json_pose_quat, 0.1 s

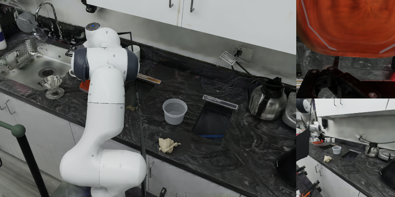R 627 444 45, 21 9 -97, -10 99 7, 88. Camera -344 -322 986, 65 33 -68, 46 -89 0
{"arm": {"position": [0.627, 0.444, 0.045], "rotation": [0.109, -0.045, 0.992, 0.039], "gripper": 0.088}}

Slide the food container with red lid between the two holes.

{"arm": {"position": [0.596, 0.459, 0.044], "rotation": [0.109, -0.151, 0.981, 0.057]}}
